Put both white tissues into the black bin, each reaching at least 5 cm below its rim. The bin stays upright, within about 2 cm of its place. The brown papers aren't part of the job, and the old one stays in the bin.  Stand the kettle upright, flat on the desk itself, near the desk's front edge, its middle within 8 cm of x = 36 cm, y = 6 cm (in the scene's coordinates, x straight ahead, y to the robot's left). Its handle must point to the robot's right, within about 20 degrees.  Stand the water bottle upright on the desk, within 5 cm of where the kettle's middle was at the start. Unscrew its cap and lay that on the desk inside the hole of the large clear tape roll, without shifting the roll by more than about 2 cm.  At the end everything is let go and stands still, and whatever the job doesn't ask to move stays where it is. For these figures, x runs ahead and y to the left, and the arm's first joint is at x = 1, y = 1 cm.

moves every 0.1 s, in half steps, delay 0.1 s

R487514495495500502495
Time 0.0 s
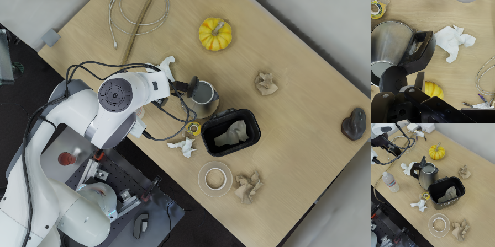C585 R471761303507596526418491557088e397689188

R475530489490500502495
R447562475478500505486
R424586466471500509490
R412598460466500508482
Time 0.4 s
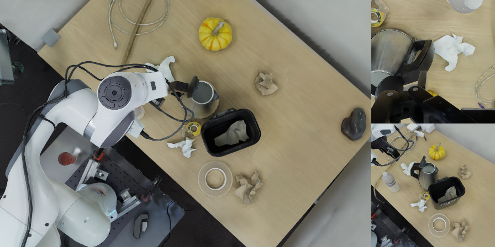C585 R467766301505598520418492556079e397689189

R411600458466500506490
R432578465471500504488
R452556471477500502500
R477530482487502499500
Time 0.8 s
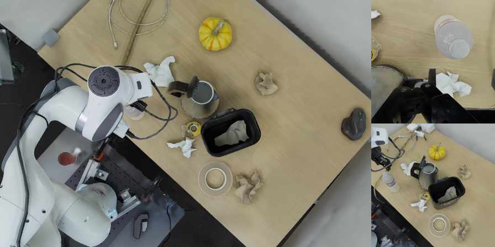C585 R453781296499600504417497555062e396688191

R491512489493502499500
R499502492495504498500
R499498494
R499498494
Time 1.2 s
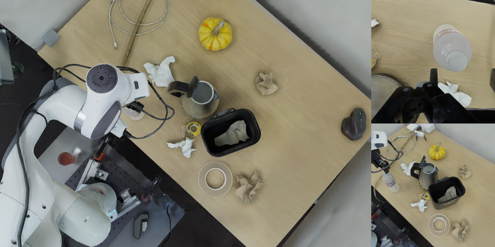C585 R452783295499600502417498555062e397688191

R499498494
R498498496
hold
hold
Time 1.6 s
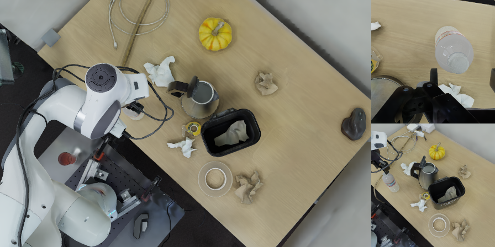C585 R452783294500600500418500557062e397688191

hold
R500496500
R501496502
R501496502
R503496501
hold
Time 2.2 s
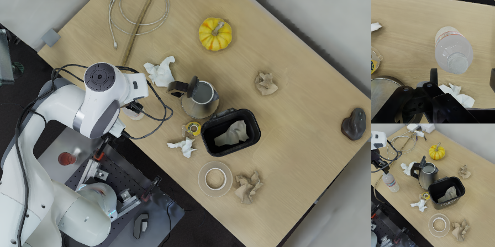C585 R452783294500600500418500557062e397688191

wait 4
R501512497
R501526497
R501544497
R501562497
R502564499
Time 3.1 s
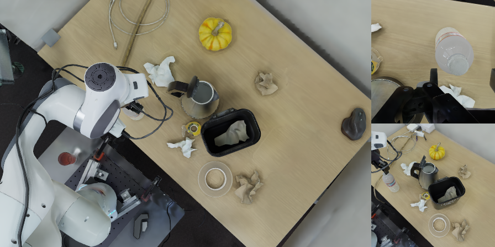C585 R452784294500600499418500557062e397688192

R501558502
R499542503
R500526504
R500516504
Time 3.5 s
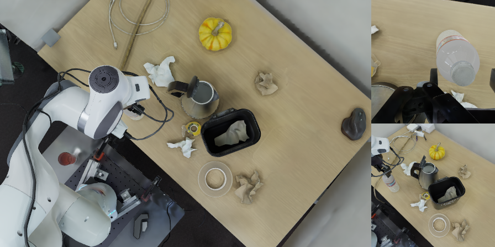C585 R452790293499600498418500557062e398687194

R500514504
R499512503
R499512503
R498512501
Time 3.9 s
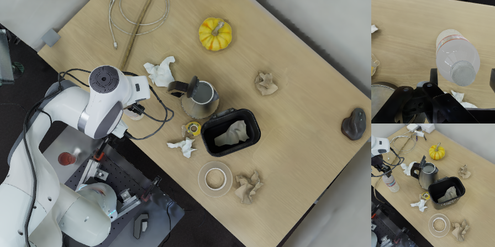C585 R452791294500600499418500557062e398687194

R498510501
R498506501
hold
hold
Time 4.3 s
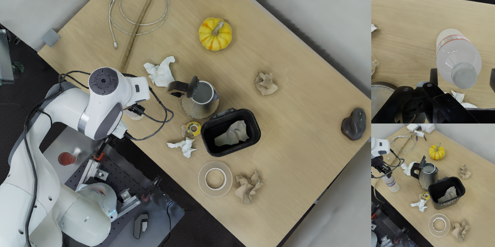C585 R452793294500600500418500557062e398687194

hold
hold
R498498501501500502460
R498498501501500502460
R498498501501500502460
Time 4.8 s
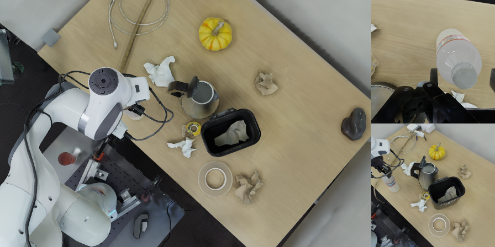C585 R452793294500600500418500557055e398687194

R498498501501500502460
R498498501501500502468
R498498501500500500474
R498498501500500500474
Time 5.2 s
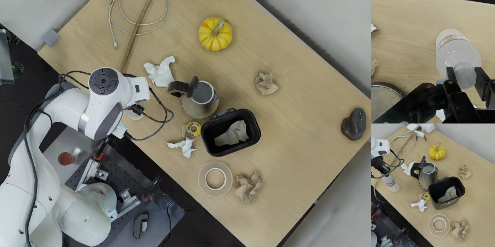C585 R452793294500600500418500557027e398687194

R498498501500500500474
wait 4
R498484501
R499470503
R489456525
R481444546
R470450575
R462464596
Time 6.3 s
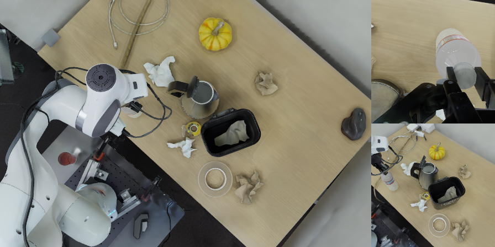C585 R450788298500600501417500556027e399687196

R460488603
R463506604
R481518581
R496524559
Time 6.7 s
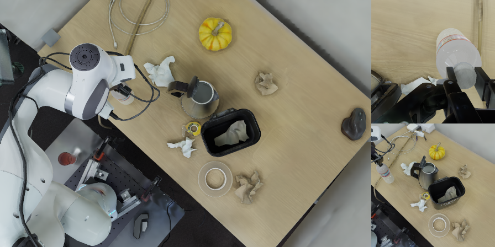C585 R443787309501600500417500556027e401685201

R506516534
R511504519
R510492513
R511486510
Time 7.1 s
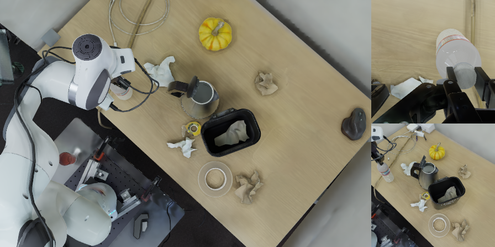C585 R442791313499600499417500556027e405684208

R511486510
R510488509
R511492504
R509498500
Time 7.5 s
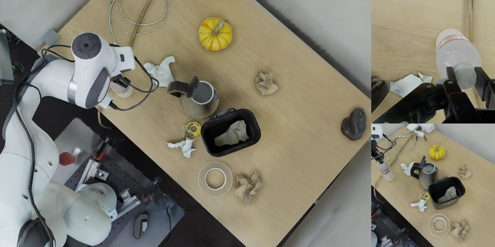C585 R442789315499600500418499557027e405684208

R507500497
R506502495
R506502495
R503502497
